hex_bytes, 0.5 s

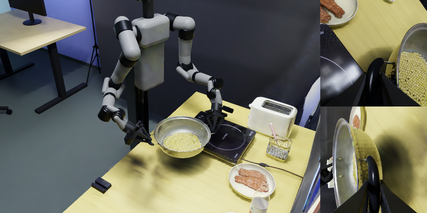R -54 954 1107, 85 47 -23, -51 86 -12, 14. L 274 949 1181, -14 61 -78, -86 -47 -21, 19. Base. Camera 1107, 0 56 83, 100 0 0

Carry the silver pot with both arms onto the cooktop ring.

7D86A5A3E85D67A721FFF7CC5EC62291A8E56F3FFF800800803
